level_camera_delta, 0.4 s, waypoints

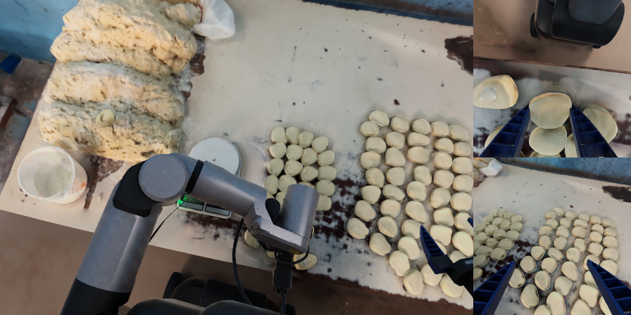R 451 679 45, -13 57 81, 99 0 16, 102. L 112 876 6, -1 98 -19, -100 0 6, 51. Camera 892, 0 96 29, 100 0 0

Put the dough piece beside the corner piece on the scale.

L499468501500500500492
